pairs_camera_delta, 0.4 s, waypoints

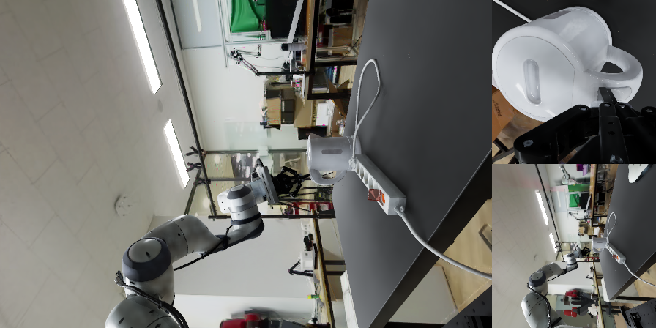R 232 47 1054, 95 -30 8, 31 94 -13, 0. Camera 300, -99 2 11

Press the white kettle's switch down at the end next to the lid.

position x=-31 y=+7 z=+0 rotation rx=+0.6 ry=-0.5 rz=-0.1 grip=+1
